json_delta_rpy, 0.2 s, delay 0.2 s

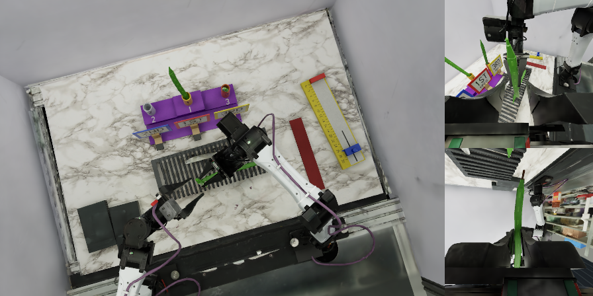R 278 21 236, -32 71 -62, -92 -40 1, 17. L 261 54 285, 39 -92 -4, -92 -39 4, 49. Camera 236 -21 1342, 11 -3 -99, -27 -96 0

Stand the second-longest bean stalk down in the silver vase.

{"right": {"position": {"x": -0.1, "y": 0.2, "z": 0.0}, "grip": 0.00}, "left": {"position": {"x": 0.6, "y": -1.7, "z": -1.0}, "rotation": {"roll": 0.1, "pitch": 0.2, "yaw": -0.2}, "grip": 0.56}}
